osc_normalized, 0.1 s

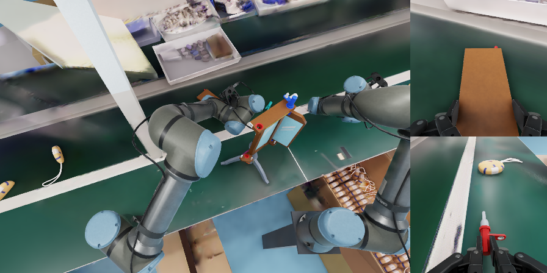R 634 -794 52, 27 -72 -64, -94 -35 0, 14. L 635 -17 -2, 50 50 -71, 71 -71 0, 80. Camera -80 39 1008, 46 1 -89, -1 -100 -2

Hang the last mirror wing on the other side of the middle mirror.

[0.000, 0.000, 0.000, 0.000, 0.000, 0.000, 0.99, 0.000, 0.000, 0.036, 0.000, 0.000, 0.000, 0.09]
